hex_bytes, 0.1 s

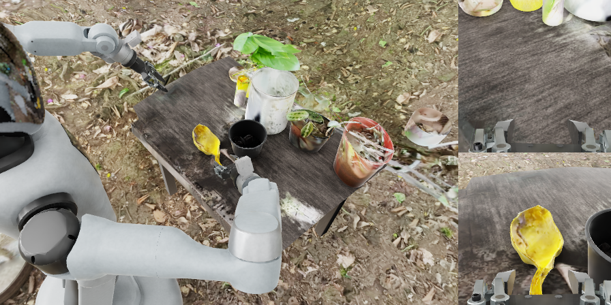R -18 967 680, -36 51 78, 90 -1 43, 59. L -252 911 996, 56 82 13, 27 -4 -96, 59. Camera 1048, 0 81 59, 100 0 0

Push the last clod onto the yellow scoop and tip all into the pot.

8248077CE800800800676800800800800800800689
